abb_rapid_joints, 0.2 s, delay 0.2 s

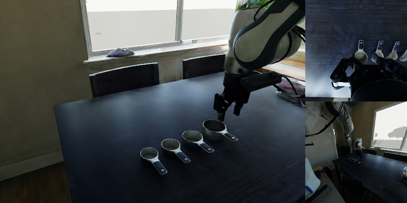R joints -9 35 7 -112 -10 148 5, 619 -16 121, 2 -1 -100, -1 100 -1, 71. Camera 202 507 486, 79 -42 -45, -47 -88 0
MoveAbsJ [-8.7,35.4,7.4,-112.2,-10.1,148.4,4.8], vmax, fine, tool0;
g_MoveTo 71.2;

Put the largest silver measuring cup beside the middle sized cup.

MoveAbsJ [-9.0,29.8,9.5,-110.6,-7.5,140.2,4.8], vmax, fine, tool0;
g_MoveTo 87.9;
